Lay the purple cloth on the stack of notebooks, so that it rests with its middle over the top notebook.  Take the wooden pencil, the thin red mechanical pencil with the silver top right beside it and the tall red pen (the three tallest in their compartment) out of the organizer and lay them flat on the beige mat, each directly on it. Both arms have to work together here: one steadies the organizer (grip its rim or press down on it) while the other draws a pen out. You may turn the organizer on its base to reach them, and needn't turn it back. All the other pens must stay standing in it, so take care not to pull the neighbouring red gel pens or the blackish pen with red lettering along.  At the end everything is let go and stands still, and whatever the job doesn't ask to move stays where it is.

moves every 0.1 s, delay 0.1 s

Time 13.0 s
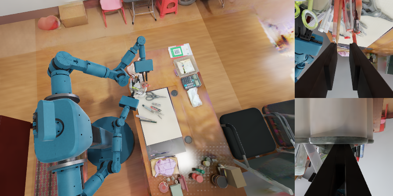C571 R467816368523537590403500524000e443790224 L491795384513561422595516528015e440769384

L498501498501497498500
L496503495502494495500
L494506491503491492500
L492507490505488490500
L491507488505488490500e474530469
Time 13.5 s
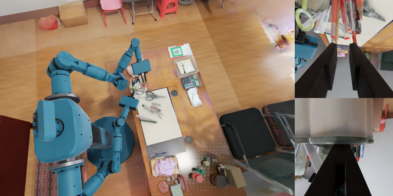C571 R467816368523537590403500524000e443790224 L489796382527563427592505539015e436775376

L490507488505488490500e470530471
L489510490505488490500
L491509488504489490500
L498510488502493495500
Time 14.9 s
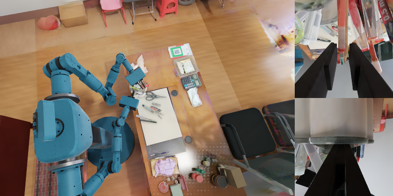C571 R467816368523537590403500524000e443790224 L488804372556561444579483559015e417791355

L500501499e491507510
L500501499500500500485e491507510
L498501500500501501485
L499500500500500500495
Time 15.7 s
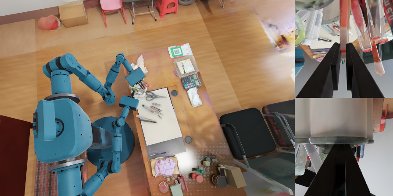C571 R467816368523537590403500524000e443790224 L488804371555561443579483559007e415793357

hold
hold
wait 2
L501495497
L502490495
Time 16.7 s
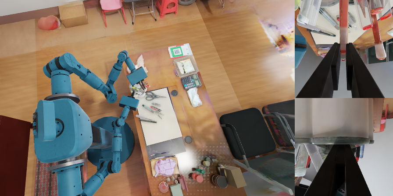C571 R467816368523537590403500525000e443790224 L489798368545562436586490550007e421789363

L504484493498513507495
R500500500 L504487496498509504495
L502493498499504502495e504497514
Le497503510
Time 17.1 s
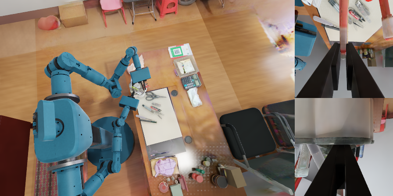C571 R467816368523537590403500525000e443790224 L490792365527563428594500535007e429783371

hold
hold
hold
R500501500 L501494497
L502487493
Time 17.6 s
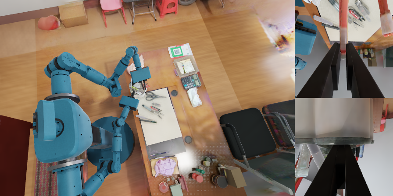C571 R467816368523537590403500524000e443790224 L490791365527564428594500535007e429783373

L504473484
L506460477e514487498
L509454472e516485500
L508453470501502499495
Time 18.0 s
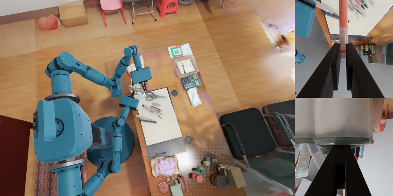C571 R467816368523537590403500524000e443790224 L492778357526564428594501535007e434779370

L514467457504509494495
L519482445507515490495e511489492
L517504443510519489495e504499502
L516520445513523487495
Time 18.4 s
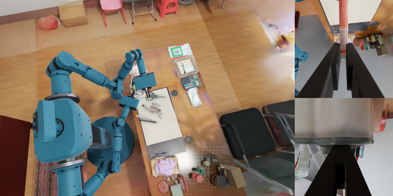C571 R467816368523537590403500524000e443790224 L500766337522567429597488519007e441772367

L512531452513525487495
L510536458513526486495e503499513
L508540463514526485495e504498518
L508544468514525486495
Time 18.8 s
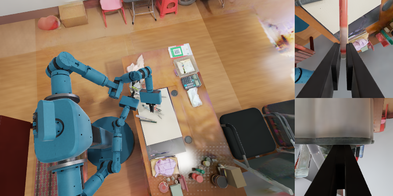C571 R467816368523537590403500524000e443790224 L506779316512577437591467477007e442771369

L507542467514525486495
L507542467514525486495e510489501
L508542465513525486495e512486500
L509542468514525485495
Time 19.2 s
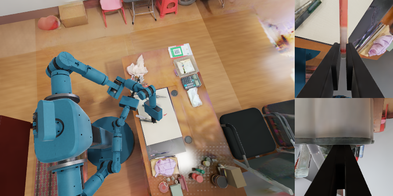C571 R467816368523537590403500524000e443790224 L510799301508587451566458437007e445768368

L508542467514525485495
L507542466513525486495
L507542470511520489495e503492473
L507543475509515491495
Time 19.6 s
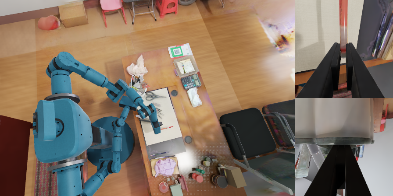C571 R467816368523537590403500524000e443790224 L514818287512593465528463411006e448764360

L504540482504508496495
L503536489501502500495
L501525495
L500515499
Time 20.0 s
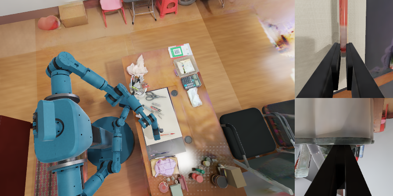C571 R467816368523537590403500524000e443790224 L517833281515594470516468407006e448762352

L500507500500500500514
L500502500500500500514
L500501500500500500506
hold
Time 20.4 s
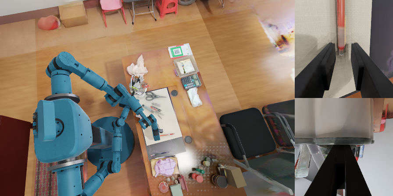C571 R467816368523537590403500524000e443790224 L517836280515594470516468407019e448762351

hold
hold
hold
L500492501
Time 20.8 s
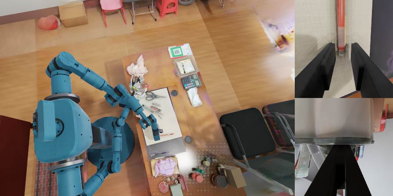C571 R467816368523537590403500524000e443790224 L517836280515594470516468407019e448763351

L499484503
L498469514498496502495
L497457524497491505495e500504520
L495461542495481510500e497510530
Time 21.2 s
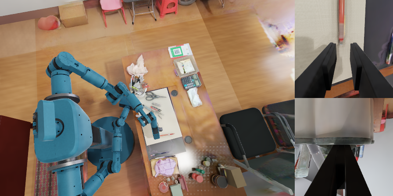C571 R467816368523537590403500524000e443790224 L515826284513594469521467408016e448763357

L492469556491472515500
L492472562491471516500
L491473563491471516500
L491472564491470516500
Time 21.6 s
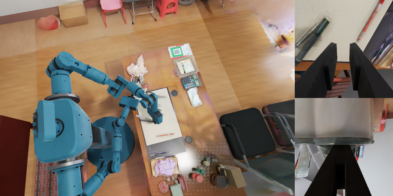C571 R467816368523537590403500524000e443790224 L512811308506592461562466430015e446767372

L492473563491470516500e490504543
L492473562491470516500e489502540
L492473564492470516500
L487478561492472515500
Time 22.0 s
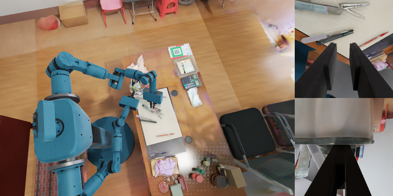C571 R467816368523537590403500524000e443790224 L506800335503587451594480472015e440770389

L482483559492473514500
L477491553493476512500
L472500545494480511500e474519514
L478503531496487508500e481515506
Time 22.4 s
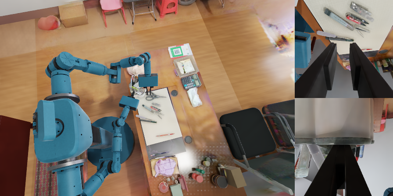C571 R467816368523537590403500524000e443790224 L497794359507582443599499511015e432774400

L488501518497491504500
L494501508499496502500
L499501502
hold
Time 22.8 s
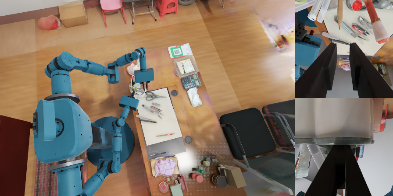C571 R467816368523537590403500524000e443790224 L492794366509580440597506522015e426779402

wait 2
L499503500500498498500
L498506499501496497500
L496512499501495496500
L496516500501494494500
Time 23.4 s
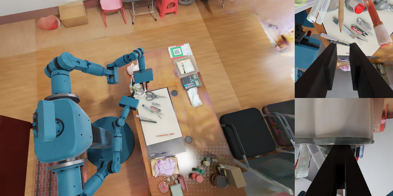C571 R467816368523537590403500524000e443790224 L491796366513580442597502526015e423781401

L495515503500496497500
L496513505
L498511505
L498509505
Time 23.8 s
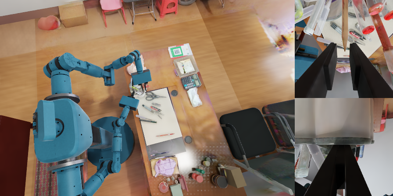C571 R467816368523537590403500524000e443790224 L490802367519580443595499530015e417787400

L499505503
L500502501e499503495
L500501500500500499485e500502494
L500501499500500499485
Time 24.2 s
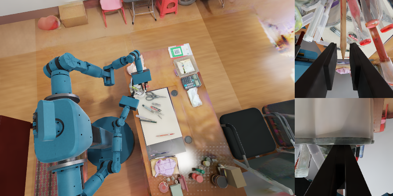C571 R467816368523537590403500524000e443790224 L490804368520580443595498530010e416787400

hold
hold
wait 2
L500496498
L501492496
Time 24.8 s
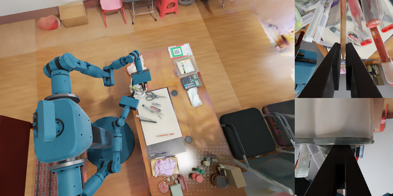C571 R467816368523537590403500524000e443790224 L489804368520580443595498530005e416788399

L502489494
L503487492
L504481489
L504476487
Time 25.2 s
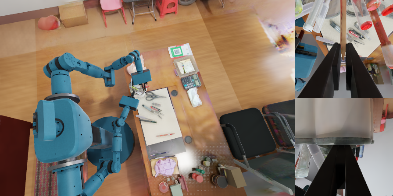C571 R467816368523537590403500524000e443790224 L490799365520580443595498531006e419786398

L504481489
L503488493e511496489
R500501500 L502494497e506498491
L501498498
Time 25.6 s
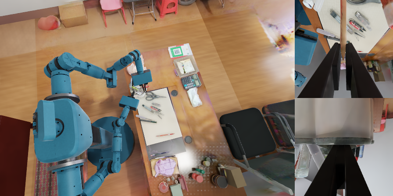C571 R467816368523537590403500524000e443790224 L491793361519580443595498530006e424784395

hold
hold
L501493496
L502486492
L505471484
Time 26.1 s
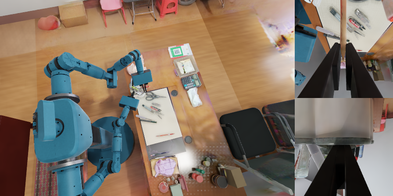C571 R467816369523537590403500524000e443790224 L492790360520580443595498531006e426782393

L508459476
L514461464502504497496
L518467454505509495496e532473472
L521488445509516491496e526478474
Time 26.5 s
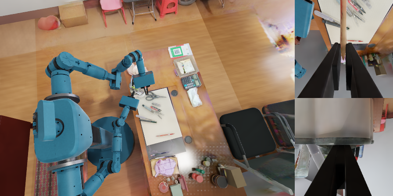C571 R467816369523537590403500524000e443790224 L496776348519581444596496527006e436774387

L524507441511522488496
L517522449513525488496
R500500500 L512529457514526487496
L508533465515526486496e506494501
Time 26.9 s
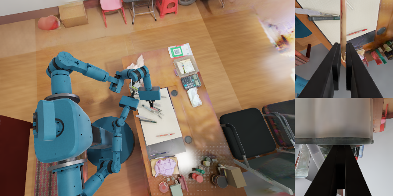C571 R467816369523537590403500524000e443790224 L506779325517587453597476490006e445767379

L505536470515526486496e504495504
L505538473515526487496
L505538471514526487496
L504538471514526487496
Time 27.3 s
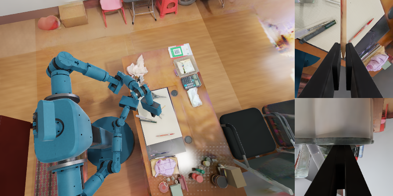C571 R467816369523537590403500524000e443790224 L509795311520592467577464447006e446766377

L503538471515526487496
L505537471515526486496
L505538471514526486496e491513471
R500500500 L505540474512522489496e485520468
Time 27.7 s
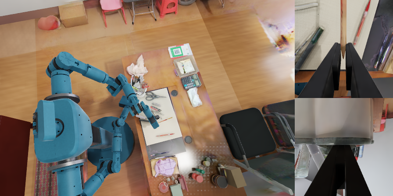C571 R467816369523537590403500524000e443790224 L513811299529593479540468414006e447767370

L503543474510517492496
L502541482505510495496
L503538490501503499496e481519479
L502527495e480520477
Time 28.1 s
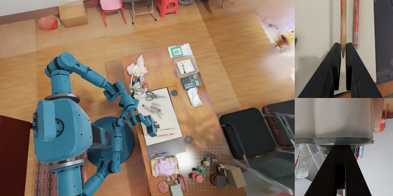C571 R467816369523537590403500524000e443790224 L515829290535592483517475404006e442773360

L497518496
L499508499500500500515
L499502500500500500515
L500501500500500500507e493506492
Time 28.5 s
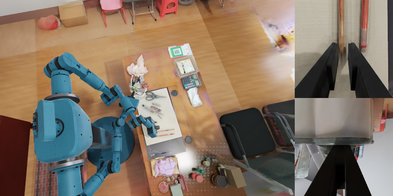C571 R467816369523537590403500524000e443790224 L515835289535592483517476405016e437778355

Le493505491
hold
hold
hold
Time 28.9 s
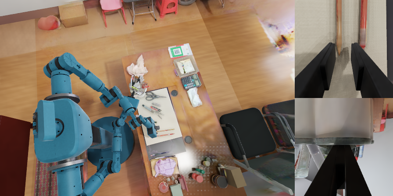C571 R467816369523537590403500524000e443790224 L515836288535592482517475405019e435779353

hold
hold
R500500500
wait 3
L500492501
L499486502
